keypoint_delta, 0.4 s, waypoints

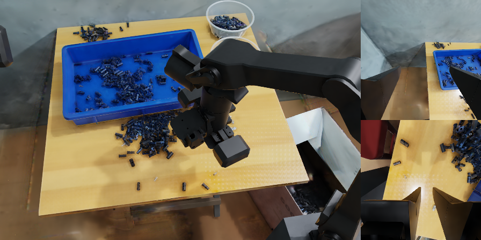R 65 620 370, -3 100 2, -47 -3 88, 19. L -361 401 420, -11 62 78, 99 0 14, 85. Camera 696, 1 83 56, 100 -1 0

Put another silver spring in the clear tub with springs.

R512541457521498502499501484 L500500500
